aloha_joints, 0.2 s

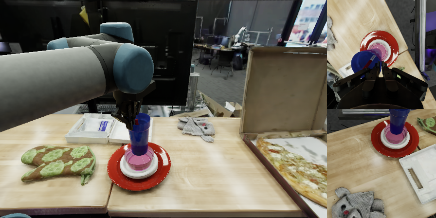R joints -198 -109 107 -93 -89 82, 396 13 231, 9 -2 -100, -98 17 -9, 6. Camera 2 -239 535, 84 29 -47, 35 -94 4
[-3.460, -1.911, 1.876, -1.624, -1.559, 1.426, 0.07]

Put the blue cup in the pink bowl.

[-3.468, -1.933, 1.888, -1.616, -1.556, 1.419, 0.00]
